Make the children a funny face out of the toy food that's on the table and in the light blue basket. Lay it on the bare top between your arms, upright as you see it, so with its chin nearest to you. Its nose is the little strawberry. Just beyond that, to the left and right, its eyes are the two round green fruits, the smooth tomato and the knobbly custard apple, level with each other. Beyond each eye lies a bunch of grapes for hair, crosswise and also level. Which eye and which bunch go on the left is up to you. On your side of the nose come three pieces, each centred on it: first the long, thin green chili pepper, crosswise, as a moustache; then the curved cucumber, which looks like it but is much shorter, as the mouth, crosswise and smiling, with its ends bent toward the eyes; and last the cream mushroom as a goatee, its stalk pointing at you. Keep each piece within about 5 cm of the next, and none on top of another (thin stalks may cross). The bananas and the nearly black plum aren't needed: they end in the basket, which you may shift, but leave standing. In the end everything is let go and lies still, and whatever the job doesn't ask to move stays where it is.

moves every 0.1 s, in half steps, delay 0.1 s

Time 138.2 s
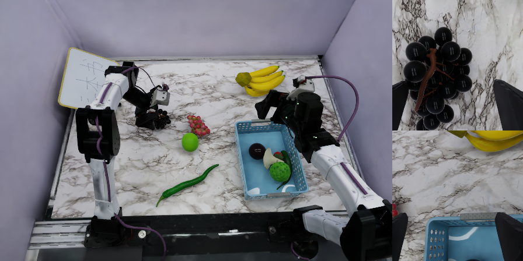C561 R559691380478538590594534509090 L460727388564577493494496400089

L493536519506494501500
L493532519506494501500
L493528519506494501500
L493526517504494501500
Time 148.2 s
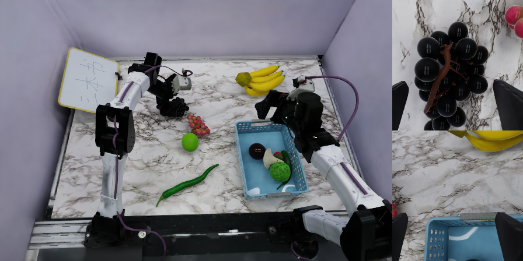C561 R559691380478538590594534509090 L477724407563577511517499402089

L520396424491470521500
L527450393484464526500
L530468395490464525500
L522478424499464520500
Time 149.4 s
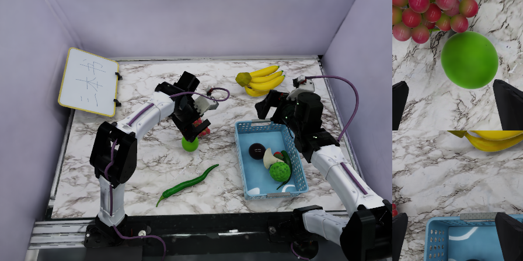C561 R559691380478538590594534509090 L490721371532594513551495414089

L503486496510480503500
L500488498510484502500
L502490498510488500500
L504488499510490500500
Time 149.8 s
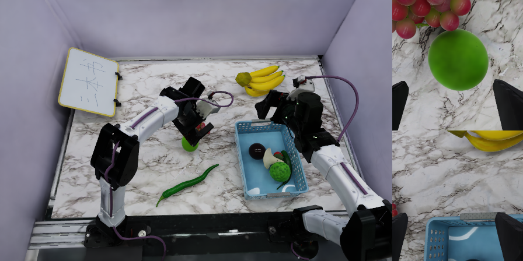C561 R559691380478538590594534509090 L491723368527595514558496419089

L506486501510492498500
L508484503510492498500
L508484503510492498500
L508482503510492498500
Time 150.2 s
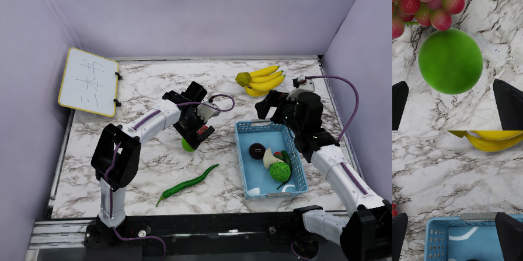C561 R559691380478538590594534509090 L491726366525596514560496420089

L505480507510494498500
L503478509510496498500
L500474512510498498500
L500474512510498498500
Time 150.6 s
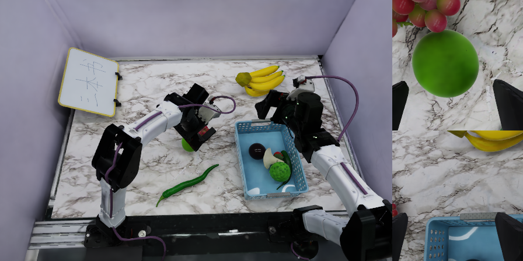C561 R559691380478538590594534509090 L492727365524596515562496421089

L500474512510498498500
L500474512510498498500
L500476510511498496500
L503480509509500497500
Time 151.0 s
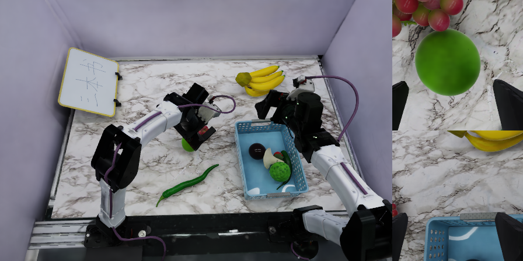C561 R559691380478538590594534509090 L492725365524596517562498422089

L501490506
hold
L500508500
L502506500
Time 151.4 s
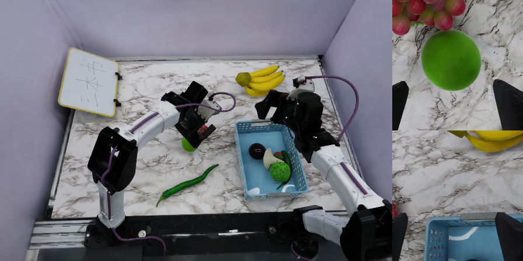C561 R559691380478538590594534509090 L492723366526594520562499422089

L502508500
L500506500
L500506500
L500506500
L500506500
L500506500
L500506500
L500530502
L502550502
L500552502
L498556500
L500548502
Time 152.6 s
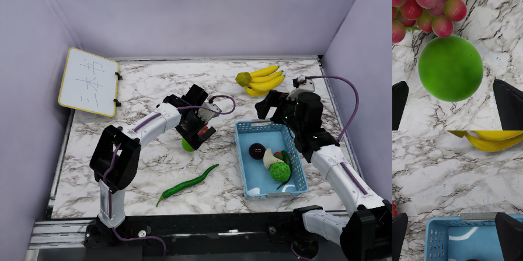C561 R559691380478538590594534509090 L492728366525595519562499422089

L502544502
L500540502
L500536500
L500532500
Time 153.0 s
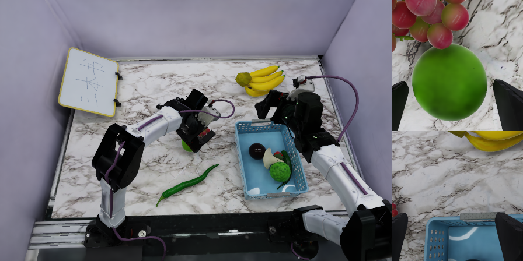C561 R559691380478538590594534509090 L492733366525595519562499422089

L498526500
L498526500
L498526498
L496528497
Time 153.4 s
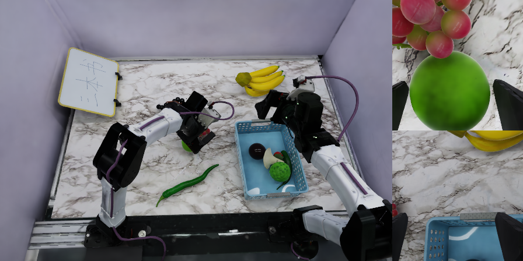C561 R559691380478538590594534509090 L493736367526594520562499422089

L495524495
L495518495
L497514495
L497512495
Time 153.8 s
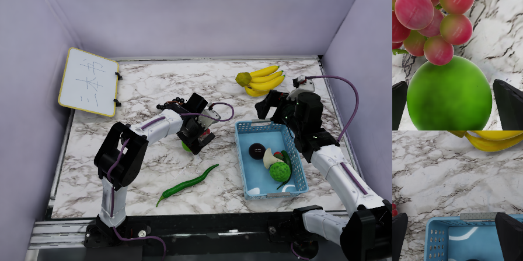C561 R559691380478538590594534509090 L493738367526594520562500422089

L495512495
L495510495
L497506495
hold
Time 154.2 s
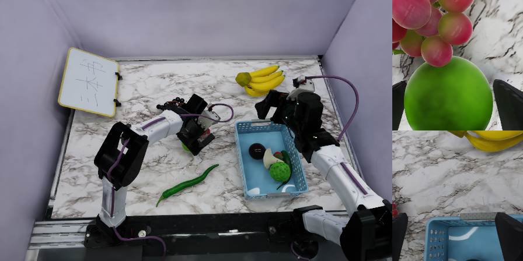C561 R559691380478538590594534509090 L492739366526595519562499422089

hold
hold
L500498502500500500460
L500498502500500500460
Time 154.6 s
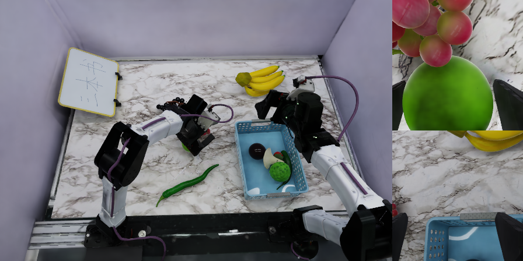C561 R559691380478538590594534509090 L492739366526595519562499422079

L500498500500500500460
L500498500500500500460
L500500502500500500460
L500498502500500500460
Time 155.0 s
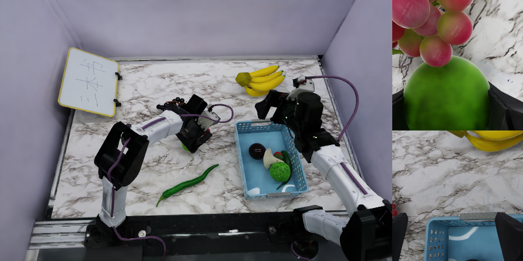C561 R559691380478538590594534509090 L492739366525595519562499422060

L500488500
L500476500
L500462502
L500444502
L502424502
L502410502
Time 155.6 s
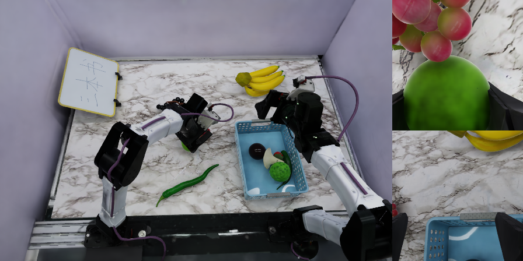C561 R559691380478538590594534509090 L492737366524595518562499422060

L500422502
L498438498
L496452497
L498456498
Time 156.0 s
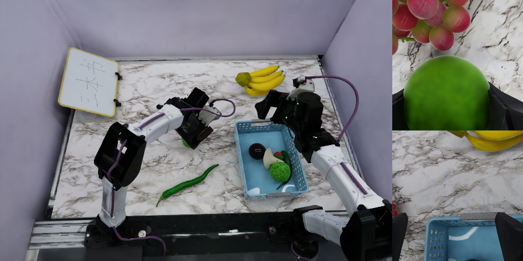C561 R559691380478538590594534509090 L492733366523596517562499422060

L502456502507500495490
L503456505507500493490
L503458507507500493490
L505468507505500495490
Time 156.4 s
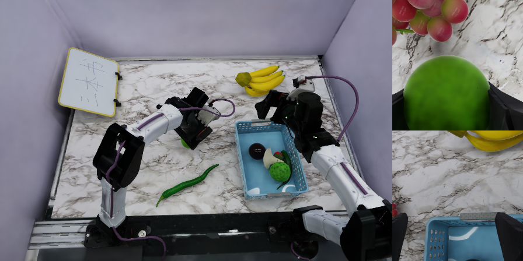C561 R559691380478538590594534509090 L492730366524596518562499422060

L503484505
hold
L497512495
L499512496
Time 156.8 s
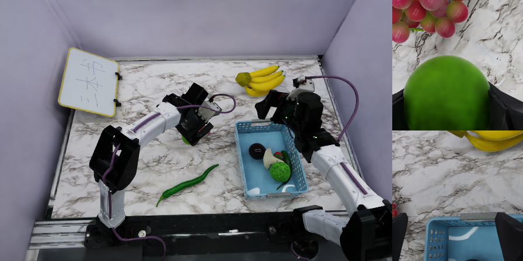C561 R559691380478538590594534509090 L492725367526594521562500422060

L499512496
L501512496
L500512498
L501512496
L501512496
L501512496
L500510498
L481492519498496502490
L462474539498492502490
L444472560500488500490
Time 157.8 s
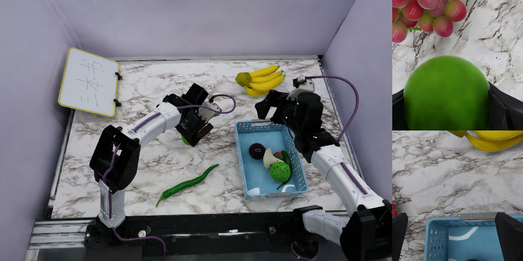C561 R559691380478538590594534509090 L492726367525595519562499422060

L433472579502484498490
L436484571502486500490
L458520546500494502490
L478544525
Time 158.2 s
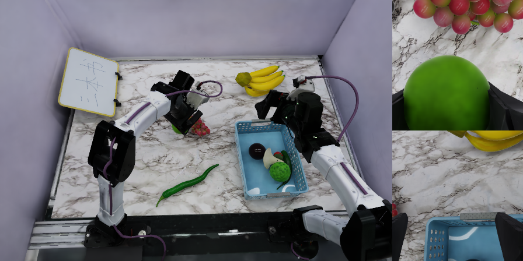C561 R559691380478538590594534509090 L482723378524595522569499427060

L492554513
L496548512
L500544514
L502534516505500497490
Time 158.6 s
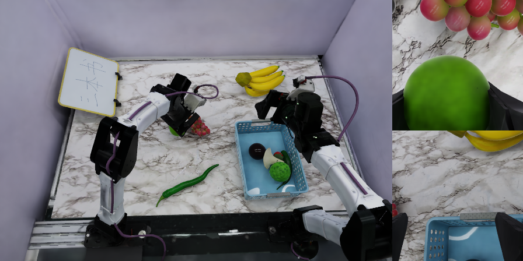C561 R559691380478538590594534509090 L480731378522596519568499427060

L500530516505498497490
L500526514505498497490
L498522512
L498520512
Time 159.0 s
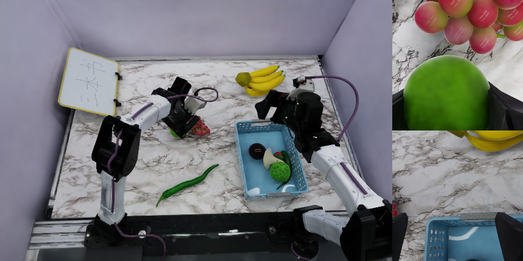C561 R559691380478538590594534509090 L481735379523595520568499426060

L498518512
L498520512
L497522510
L497518510
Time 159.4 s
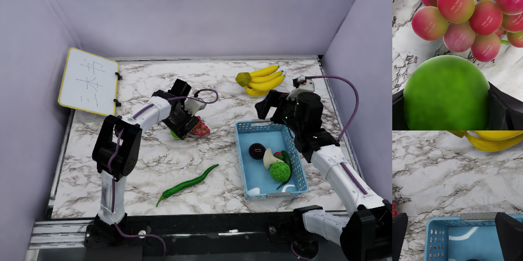C561 R559691380478538590594534509090 L481738379523595520568499426060

L497512510
L497506510
L497504510
L497504508
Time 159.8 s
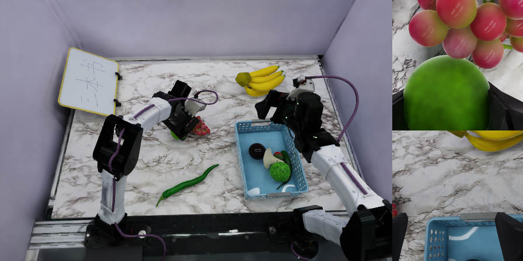C561 R559691380478538590594534509090 L481739379524595520568499426060

L495504507
L495504505
L497502504
hold
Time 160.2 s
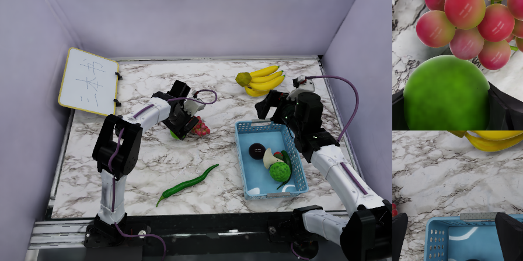C561 R559691380478538590594534509090 L480739380524595521568499427060

hold
L502500500500500500531
L500500500500500500531
L500500500500500500529
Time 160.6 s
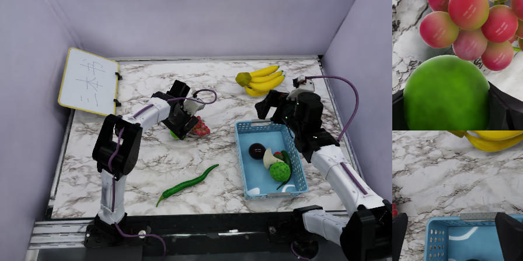C561 R559691380478538590594534509090 L480739380524595521568499427074

hold
hold
hold
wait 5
R480510487494488497460 L500492498
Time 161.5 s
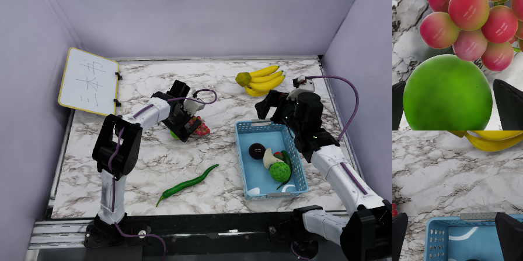C561 R559691380478538590594534509090 L480739380524595522568499427089

R462518472490478497460 L500484498
R446526459485464492469 L500476498
R431532449481454489500 L500466498
R426532444480446487500 L500450500
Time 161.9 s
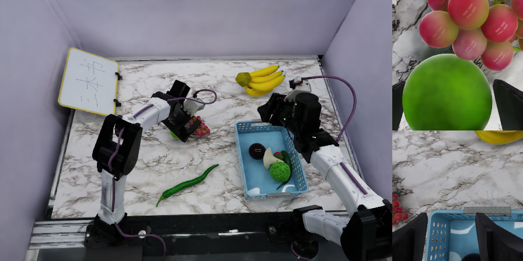C561 R555694377472542586593533514049 L480739380524595521568499427089

R426530444480444487500 L501434504
R425526446482444485500 L497422504504496499500
R425524446482444485500 L492414501504494499500
R426524444484442483500 L479406495505486497500
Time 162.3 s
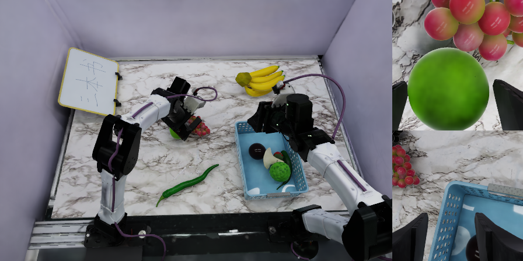C561 R544700369454554571589529535049 L480735380523595519568498427089

R428522444485442481500 L466392495507480495500
R430522445487442482500 L452388495511474494500
R430522443487442480500 L442394495511470494500
R432524441489444480500 L435408490511468496500
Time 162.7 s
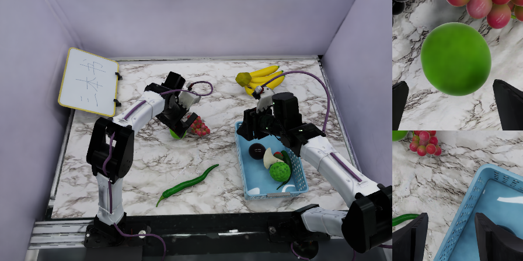C561 R536703363445562556581526552049 L476727379523595522573498432089

R434524441489444480500 L426430482509468497500
R436524440491444480500 L419448475504468499500
R436524442491444478500 L415454473504468501500
R438522442493444479500 L417454477506468501500
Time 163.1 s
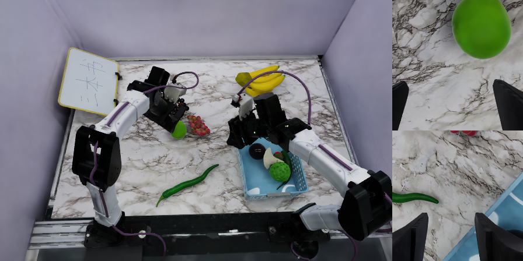C561 R525708355439571536567521572049 L464719378522594528583497444089

R438522442493444479500 L417452477508468501500
R440522442495446479500 L417452477508468501500
R442524441495446477500 L416452479508468501500
R442524441497446477500 L416454479508468501500
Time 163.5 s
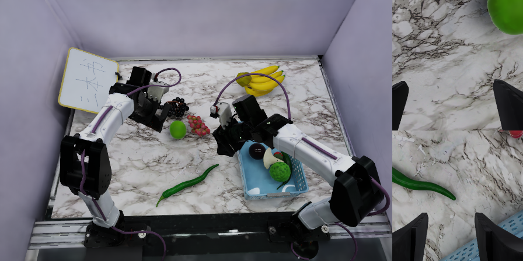C561 R516712349440577521551517584049 L454715376519593532589497455089

R446524441500446476500 L417458477508468501500
R448526445502448476500 L417458473508470503500
R452526446504448474500 L417458473508470503500
R453526448506448475500 L419458473508470503500
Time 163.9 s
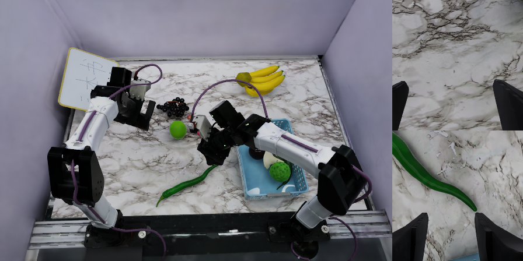C561 R506716341444583506529513595048 L442711374515592537595497468089

R455526451506448473500 L419460473508470503500
R455526451508450473500 L417462473506468503500
R457528451510450473500 L419462471506470503500
R477520464507464479500 L443470477504478503500
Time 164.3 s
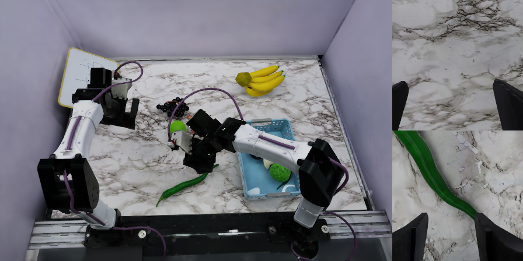C561 R496720335453588496505507600048 L430708372510591541598498481089

R483518467507466481500 L455472477504480503500
R486514474507470483500 L465474478504484503500
R480512475509470483500 L465474480504484503500
R484510471506474487500 L471474481504486503500
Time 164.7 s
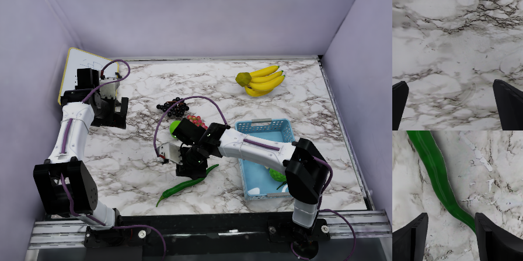C561 R491723331460591493490503599048 L423706370506590542599498489089

R493516477504480486500 L476474484504488503500
R502516484502484488500 L480476485504490503500
R502516490502488490500 L480474485506490503500
R500518486502488490500 L478472486506490503500
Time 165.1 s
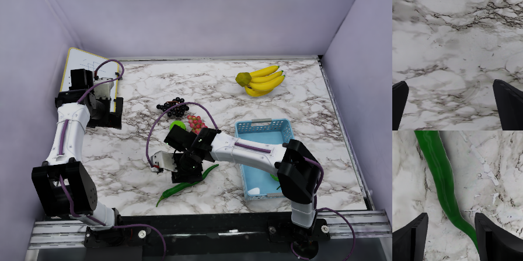C561 R489726328464593492481501598048 L419705369505590542600498493089

R498516484502488490500 L482472487506490503500
R496516485503488492500 L482474487506490503500
R494516487503488492500 L482474487506490503500
R496510489503490494500 L486474488506492503500
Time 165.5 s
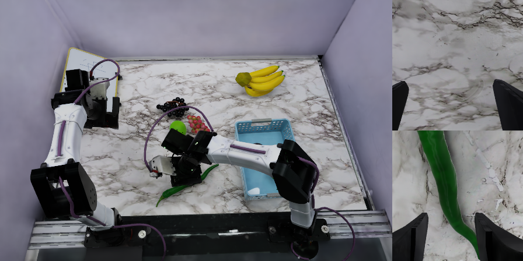C561 R488728327467594491477501597048 L417705369503590543600498496089

R497506493501492496500 L490474488504494503500
R497500495500494498500 L496476489504494503500
R497500495 L496478489504496503500
R497500495 L495476491506496503500
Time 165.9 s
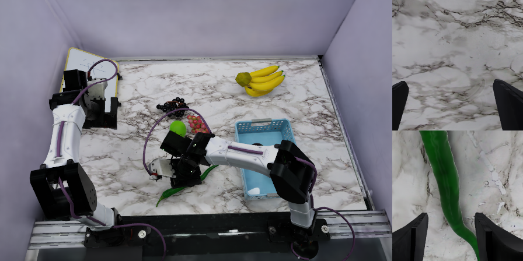C561 R488729326468594491475501597048 L416705368503590543600498497089

R497498495 L495476493506496503500
R497498495 L495478493506496503500
R499498496 L497484495504496503500
R503500494 L496492499
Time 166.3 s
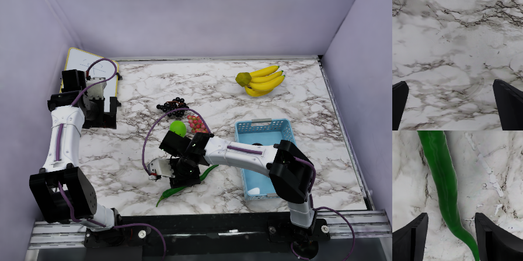C561 R487729326468594491473500596048 L416702367502589545600498498089

R507502495
R507502495 L497502504
R505502497 L497500504
R504502499 L499500504
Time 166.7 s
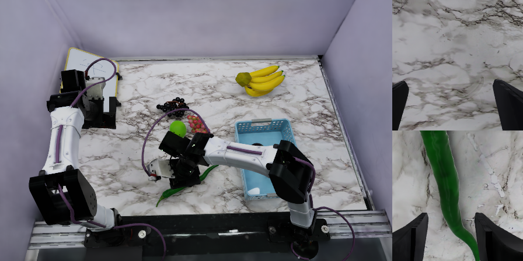C561 R488729326469594491473501596048 L416702367502589545600499499089

R502500498 L499500504
L499500504
L499500504
L499500504
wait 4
R494518497
R491532495500498500500
R489544492
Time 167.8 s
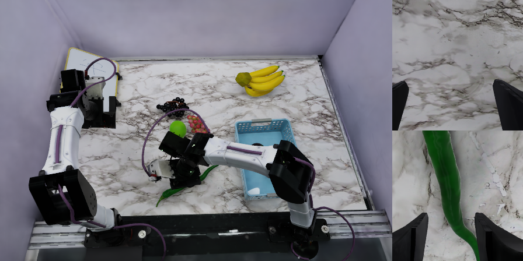C561 R488729326469595490473501596048 L416701367501589545600499499089

R491550495
R497548495
R496540499
R496532501
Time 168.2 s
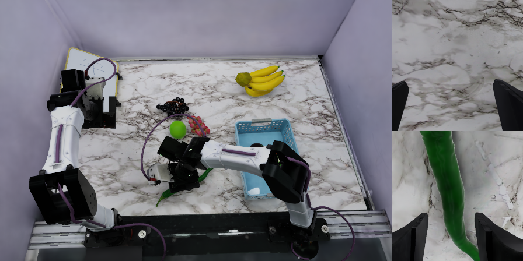C561 R487735325470595489472502596048 L416702367501589545600499499089

R496530501
R498532500
R500534500
R502532500
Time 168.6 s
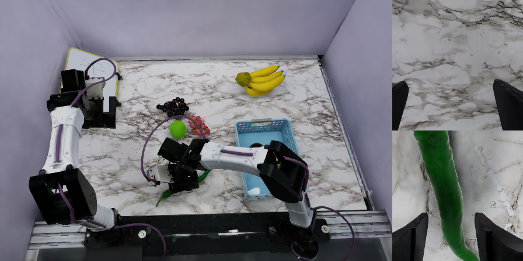C561 R486737325469595490472501596048 L416702367501589545600499499089

R502526500
R502520500
R502514500
R502514498
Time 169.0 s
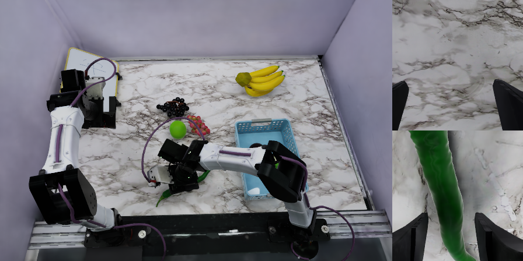C561 R486739325469595490472501596048 L416702367501589545600499499089

R502512498
R502508500
R500504500
hold
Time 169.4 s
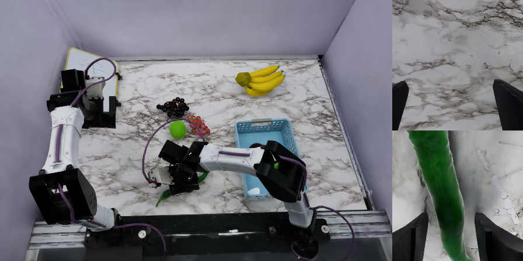C561 R487741325469595490472501596048 L416702367501589545600499499089

hold
R500498500500500500460
R500498500500500500460
R500498500500500500463
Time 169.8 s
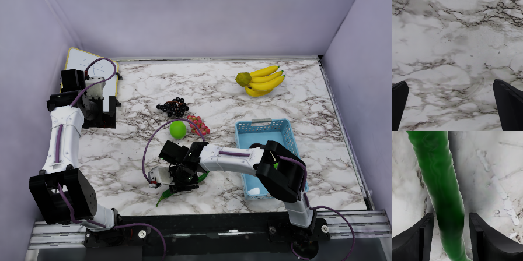C561 R486741325469595490472501596022 L416702367501589545600499499089

R500498500500500500479
R500500500500500498479
R500498500500500500480
R500488500
R500476500
R500460500
R500444500
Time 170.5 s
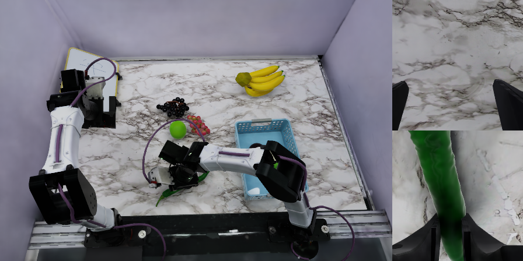C561 R487741325470595490472501596021 L416702367501589545600499499089

R498424502
R495406503
R496418501
R498432500
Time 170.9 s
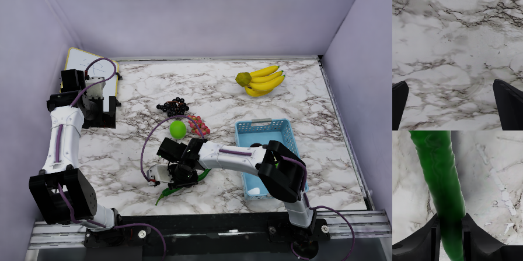C561 R486735325471595489472502596021 L416702367501589545600499499089

R502450500
R500458500
R496460501
R493462503503500507490
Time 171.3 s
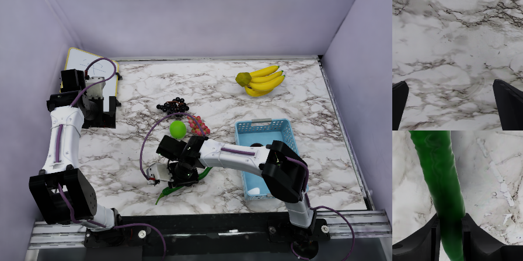C561 R487732324472595489472503596021 L416702367501589545600499499089

R493470503503500507490
R496484501
hold
R500508498
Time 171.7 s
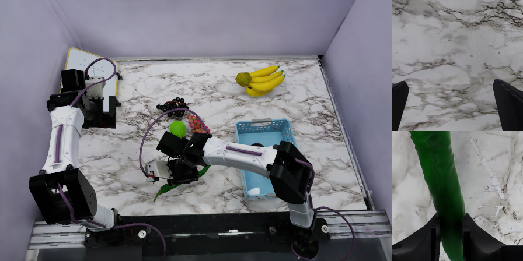C561 R486727325469594490472500596021 L416702367501589545600499499089

R500510500
R500510500
R500508500
R500508500
R500508500
R500508500
R500508500
R500508500
R508510530500512498490
R513510559500522498490
R519512586500534498490
R522508605500542500490
R517502588502536502490
